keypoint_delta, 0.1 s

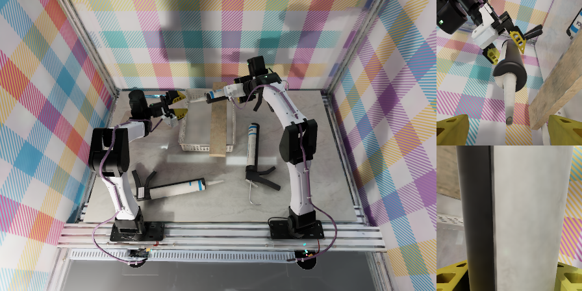R 80 780 739, -42 75 52, -24 -64 73, 49. L -146 757 650, 95 4 32, 3 97 -22, 60. Camera 980, -1 86 51, 100 1 0

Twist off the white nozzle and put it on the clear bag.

R500500500490472532510528468 L533502512496500508496509510
